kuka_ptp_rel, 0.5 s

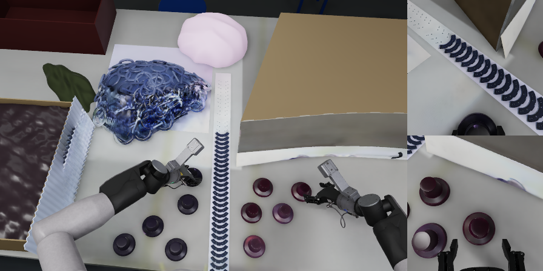R joints 59 79 -83 -88 61 26 26, 477 -368 96, 47 34 -82, 59 -81 1, 69. L joints -66 36 93 -80 -74 34 0, 539 72 41, 40 -41 -82, -72 -70 0, 63. Camera 50 19 1222, 49 1 -87, 6 -100 2

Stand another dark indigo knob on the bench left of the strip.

R: GRIP(69.6)
L: PTP_REL {A1 -1.13, A2 2.42, A3 -0.83, A4 -3.64, A5 -1.08, A6 1.87, A7 0.89}
L: GRIP(69.5)
